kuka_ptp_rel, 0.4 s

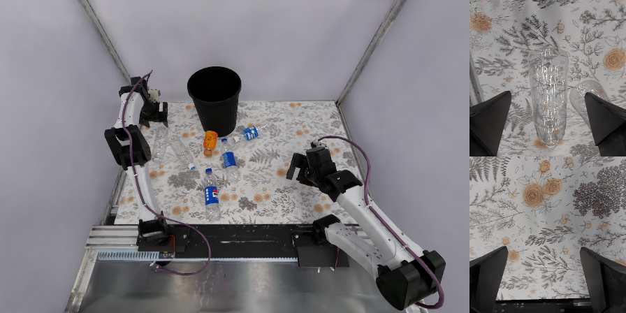R joints 20 49 37 -41 9 33, 214 -234 130, 62 5 -78, -20 -96 -22, 88. L joints 11 138 132 -64 3 9, 507 406 102, 35 1 -94, 2 -100 -1, 87. Camera -123 11 855, 51 1 -86, 0 -100 -1

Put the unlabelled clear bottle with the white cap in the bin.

L: PTP_REL {A1 -0.14, A2 0.59, A3 -6.24, A4 8.83, A5 -0.87, A6 -1.89}
L: GRIP(87.6)
